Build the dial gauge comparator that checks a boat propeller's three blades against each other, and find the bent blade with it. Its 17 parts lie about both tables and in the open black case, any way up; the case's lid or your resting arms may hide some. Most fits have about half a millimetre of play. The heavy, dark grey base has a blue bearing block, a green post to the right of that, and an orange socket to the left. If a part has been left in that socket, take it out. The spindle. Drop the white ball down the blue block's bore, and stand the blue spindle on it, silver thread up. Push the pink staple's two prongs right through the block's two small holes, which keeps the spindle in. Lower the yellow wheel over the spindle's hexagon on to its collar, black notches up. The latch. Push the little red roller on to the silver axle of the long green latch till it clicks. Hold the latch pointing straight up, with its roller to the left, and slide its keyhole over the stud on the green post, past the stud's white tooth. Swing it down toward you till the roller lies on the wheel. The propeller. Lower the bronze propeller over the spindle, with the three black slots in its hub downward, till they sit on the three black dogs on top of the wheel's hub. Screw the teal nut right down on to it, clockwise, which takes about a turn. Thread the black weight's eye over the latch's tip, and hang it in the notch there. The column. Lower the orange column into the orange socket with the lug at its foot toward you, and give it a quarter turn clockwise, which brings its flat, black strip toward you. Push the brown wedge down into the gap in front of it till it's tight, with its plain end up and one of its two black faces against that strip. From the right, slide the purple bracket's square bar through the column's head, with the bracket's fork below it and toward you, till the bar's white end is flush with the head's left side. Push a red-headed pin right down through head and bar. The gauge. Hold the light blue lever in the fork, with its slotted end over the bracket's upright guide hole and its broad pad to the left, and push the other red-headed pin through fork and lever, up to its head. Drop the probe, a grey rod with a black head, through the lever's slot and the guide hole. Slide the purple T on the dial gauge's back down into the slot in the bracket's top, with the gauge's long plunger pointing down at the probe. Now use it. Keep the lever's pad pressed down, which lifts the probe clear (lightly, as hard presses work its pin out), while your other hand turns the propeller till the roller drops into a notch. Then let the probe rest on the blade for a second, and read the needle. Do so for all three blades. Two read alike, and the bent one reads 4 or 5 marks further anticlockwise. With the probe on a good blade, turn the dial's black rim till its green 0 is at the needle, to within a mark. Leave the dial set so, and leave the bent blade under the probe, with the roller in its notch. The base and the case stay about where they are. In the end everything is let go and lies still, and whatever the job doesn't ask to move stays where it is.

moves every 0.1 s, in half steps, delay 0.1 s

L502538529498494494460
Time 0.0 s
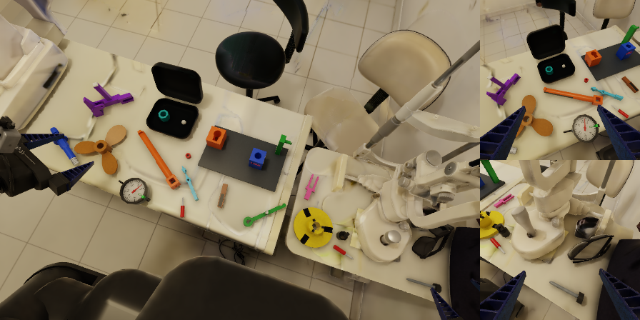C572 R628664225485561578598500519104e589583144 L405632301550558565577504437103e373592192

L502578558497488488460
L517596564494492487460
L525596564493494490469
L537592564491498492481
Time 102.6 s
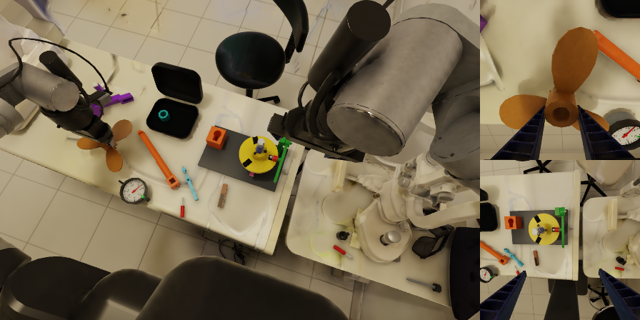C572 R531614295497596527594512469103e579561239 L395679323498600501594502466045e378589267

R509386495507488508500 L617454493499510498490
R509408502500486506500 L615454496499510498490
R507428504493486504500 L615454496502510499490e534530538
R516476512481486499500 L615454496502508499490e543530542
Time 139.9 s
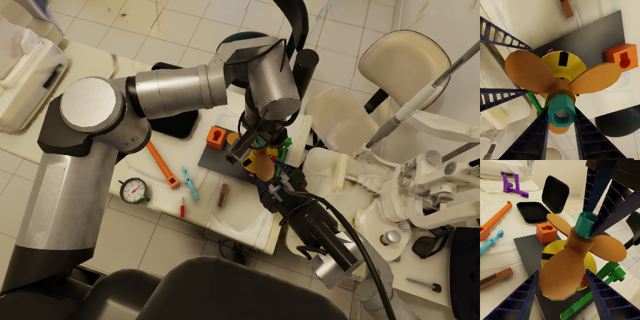C572 R516663299448534578575476561067e589637189 L513654314499600500425499566033e450583292

hold
hold
L500500500500544500490
L500504500500586500490
L500508500498596499490
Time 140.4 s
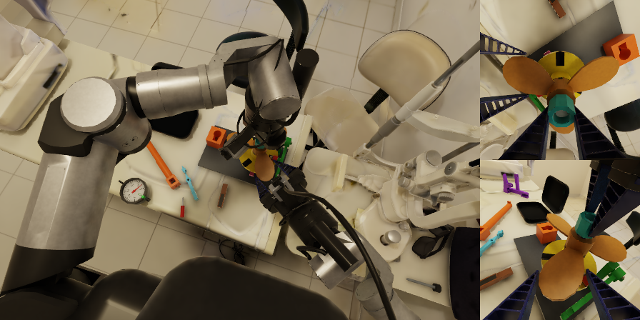C572 R516663299448534578575476561067e589637189 L513655314499600500442499582033e450583292

L498510501498596499490
L498510501498596501490
L498508501498598501490
L498506501498598501490
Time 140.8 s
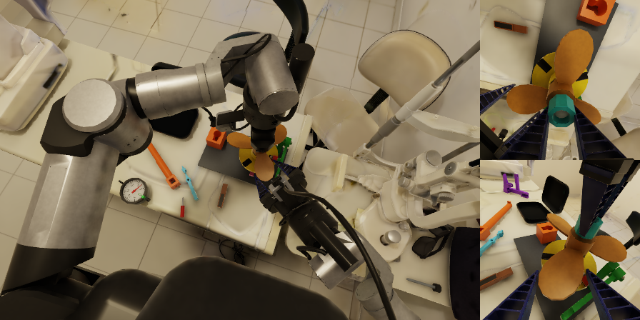C572 R516663299448534578575476561067e589637189 L513655314500600500513500599033e450584292

L498506501498596501490
L498506501498596501490
L499506502500596500490
L499506502500596500490
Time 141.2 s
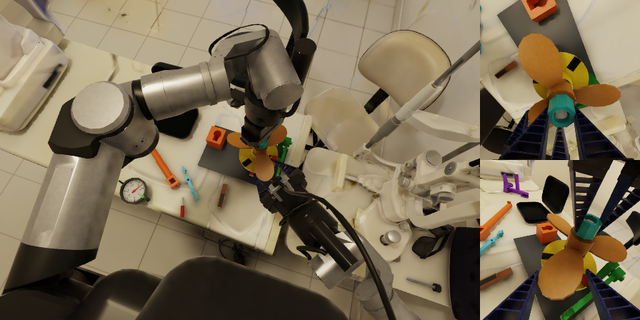C572 R516663299448534578575476561067e589637189 L513655314499600499577501564033e452585292

L499504502500598500490
L500500500500500500490
L500500500500500500490
L498500501500524500490
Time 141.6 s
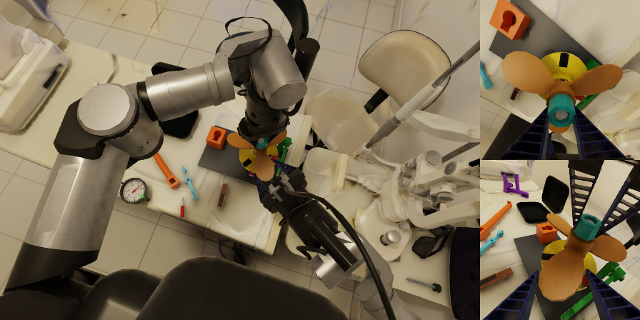C572 R516663299448534578575476561067e589637189 L513655313499600499596501529033e454586291

L500500500500510500490
hold
hold
L500502500500540500490
L500502500500580500490
